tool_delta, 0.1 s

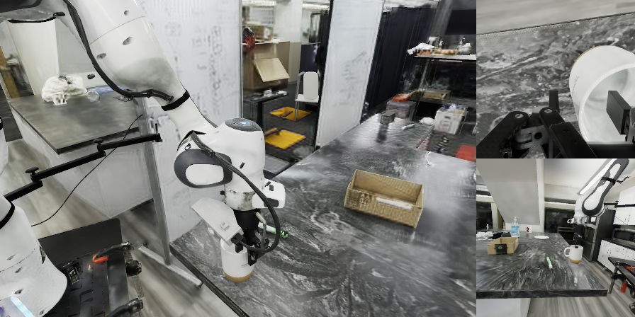R 7 510 477, 0 100 0, -61 0 80, 49. Camera 611, -1 45 89, 100 2 0

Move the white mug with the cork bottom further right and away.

R492495512500500500473
